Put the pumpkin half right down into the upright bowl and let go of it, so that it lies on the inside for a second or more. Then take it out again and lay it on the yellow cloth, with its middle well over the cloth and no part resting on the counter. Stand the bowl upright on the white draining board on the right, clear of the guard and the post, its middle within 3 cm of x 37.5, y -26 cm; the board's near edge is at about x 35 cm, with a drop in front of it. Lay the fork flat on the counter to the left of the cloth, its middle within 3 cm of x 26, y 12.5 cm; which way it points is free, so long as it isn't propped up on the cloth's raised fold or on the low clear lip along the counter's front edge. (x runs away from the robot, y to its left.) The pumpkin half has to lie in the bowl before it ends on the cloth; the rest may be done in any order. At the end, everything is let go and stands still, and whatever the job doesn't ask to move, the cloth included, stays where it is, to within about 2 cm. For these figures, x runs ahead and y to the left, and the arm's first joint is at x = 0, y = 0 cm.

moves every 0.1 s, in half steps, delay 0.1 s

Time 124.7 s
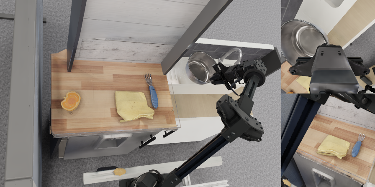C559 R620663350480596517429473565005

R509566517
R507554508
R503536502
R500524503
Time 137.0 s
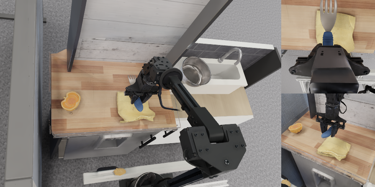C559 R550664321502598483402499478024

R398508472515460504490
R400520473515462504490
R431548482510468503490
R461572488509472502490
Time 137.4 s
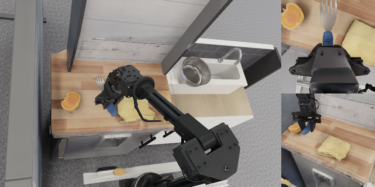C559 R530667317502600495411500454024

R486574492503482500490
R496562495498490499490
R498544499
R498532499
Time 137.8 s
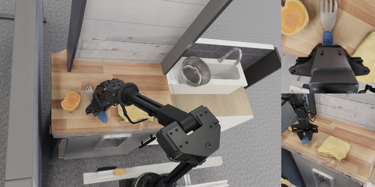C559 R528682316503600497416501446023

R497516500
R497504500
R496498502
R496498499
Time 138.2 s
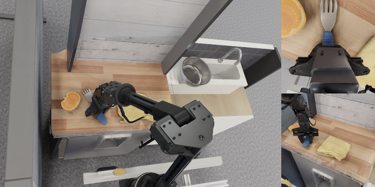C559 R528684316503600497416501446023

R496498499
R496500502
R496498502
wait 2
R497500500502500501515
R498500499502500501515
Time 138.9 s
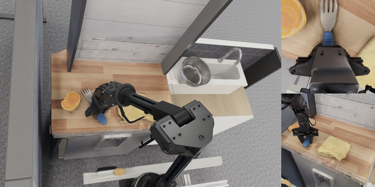C559 R527684316503600497416501445024

R500500500500500500512
hold
hold
hold
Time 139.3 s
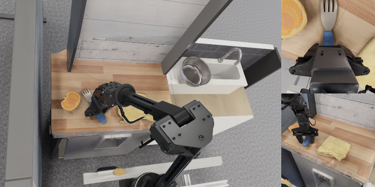C559 R527684316503600497416501445037

hold
R500478500
R500456500
R498432503502514501500
R496418505503524500500
R480424510506542502514
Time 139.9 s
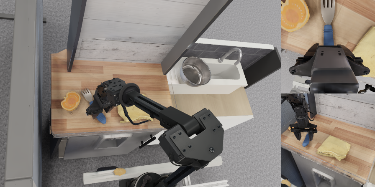C559 R528676315503600495413500451037

R467438513506556502514
R453466515504556501507
R442484516506558499500
R439500514502556497500
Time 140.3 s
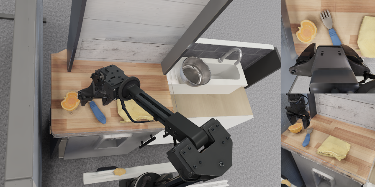C559 R520665317500600499400499491050

R441510515501554498500
R459526511501546498500
R478540506501538498500
R492538504500522497500
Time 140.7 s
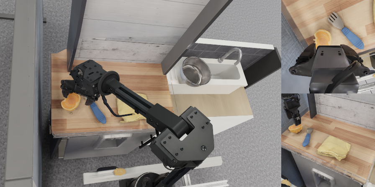C559 R509669319500600498405501532050

R498530503500508497500
R500516503
R500506503
hold
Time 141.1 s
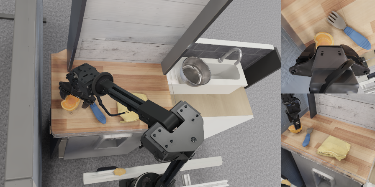C559 R508672319501600498406502535050

hold
hold
hold
hold
hold
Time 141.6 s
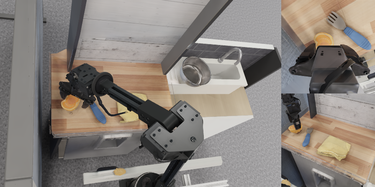C559 R509673319502600498407502536050

hold
R493504502502502501500
R486508502500504500500
R490514500
R494518501
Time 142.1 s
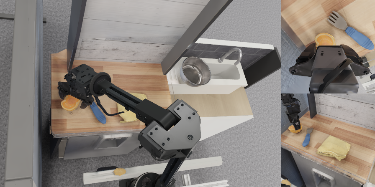C559 R507674320502600498407502537050

R497510500
hold
hold
hold
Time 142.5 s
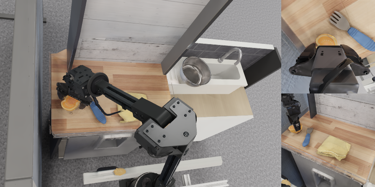C559 R507676320502600498407502537050

R496504502
R495508504500502500500
R495514504
R496514502
R499516502
R500516500
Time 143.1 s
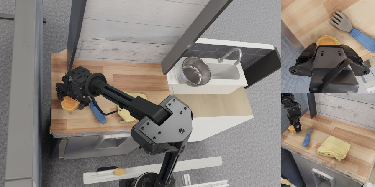C559 R506679321502600499408502538050

R500510497
hold
R498500499500500500460
R498500499500500500460
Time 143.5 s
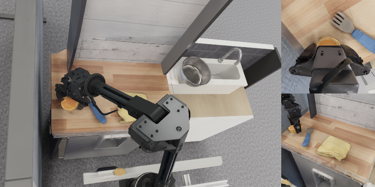C559 R506680321502600499408502538047

R500500500500500500460
R500500500500500500460
R500502500500500500460
hold
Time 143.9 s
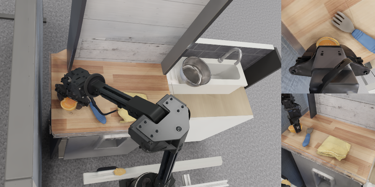C559 R506680321502600499408502538042

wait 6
R500474500
R501452498
R501418498
R499392502
R530402508
R563424510
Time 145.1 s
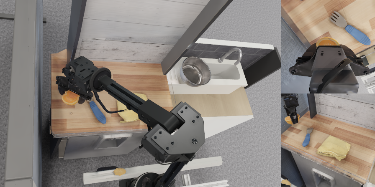C559 R506665320502600498408502538042

R596458513
R615482518
R620496514
R617494515
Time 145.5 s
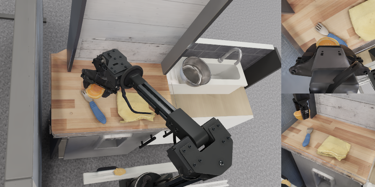C559 R527657323501600499407501537042

R617494515
R617496515
R617496515
R616496514
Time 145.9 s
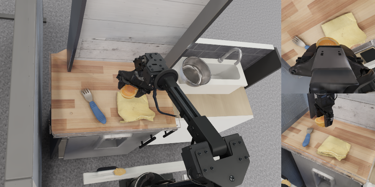C559 R547657326501600499407501536042

R616496514
R616496516
R615498521
R613498527
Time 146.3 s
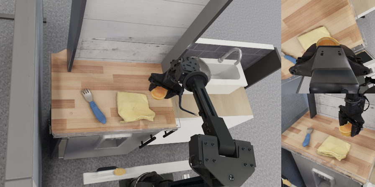C559 R573657330501600499407501536042

R609498536
R605500543
R597500552
R589502561
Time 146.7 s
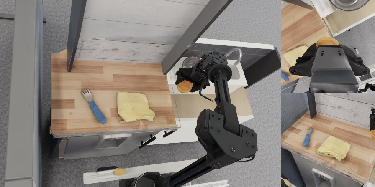C559 R594657340501600501407501537042

R579502574
R572502583
R562520583
R557538577
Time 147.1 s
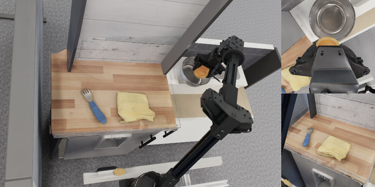C559 R607657355501600501407501538042

R534568544
R515586514
R504576501
R501566496
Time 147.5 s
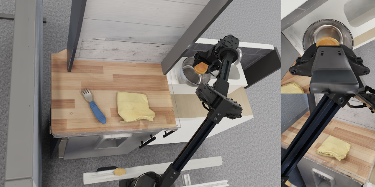C559 R613670363501600501407501538042

R501546496
R501532496
R500516497
R500506497
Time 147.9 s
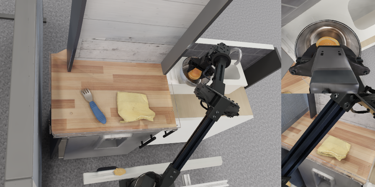C559 R613679363501600500407501538042

hold
hold
R501498498500500503514
R502500497499500502509
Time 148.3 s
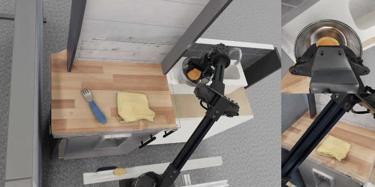C559 R613679363500600500407500538043

R502500497499500502508
hold
hold
hold
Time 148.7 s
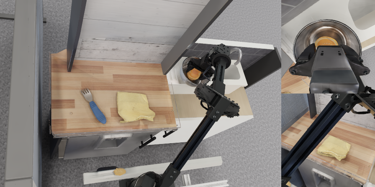C559 R613679363500600500407500538050

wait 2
R500490500
R500482500
R500474500
R500472500
R500466503
R503464502
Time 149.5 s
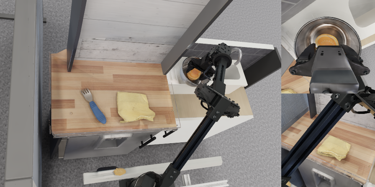C559 R613676362499600499407499538050

R502460501
R502456501
R502470501
R502482501
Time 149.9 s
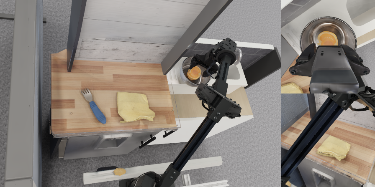C559 R613671363499600499407499538050

R501492498
R502490501
R501492498
R501492498
R501494498
